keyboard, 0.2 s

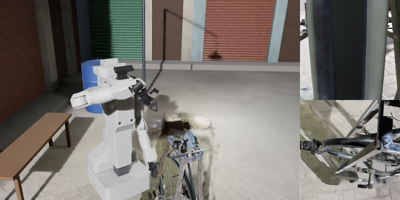R 18 677 1690, 49 83 27, 48 0 -88, 90. L 89 1406 1907, 34 -12 -93, -94 1 -34, 40. Base. Head 0 41. Camera 1840, 0 34 94, 100 0 0

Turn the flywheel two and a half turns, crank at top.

L> d2 r6 i1 x7
